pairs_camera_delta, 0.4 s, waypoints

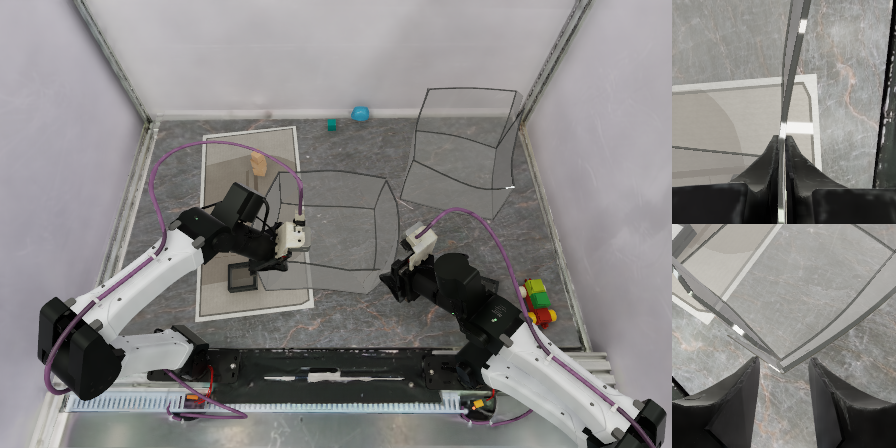R 114 98 874, -63 -37 69, 76 -50 42, 37. L -110 89 888, 67 34 66, 5 87 -50, 2. Camera 966, -1 -49 -87

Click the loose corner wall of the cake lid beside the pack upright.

R: position x=-10 y=-3 z=-2 rotation rx=+1.5 ry=+2.6 rz=+1.4 grip=+1 | L: position x=+0 y=+0 z=+0 rotation rx=+0.0 ry=+0.1 rz=+0.1 grip=-2
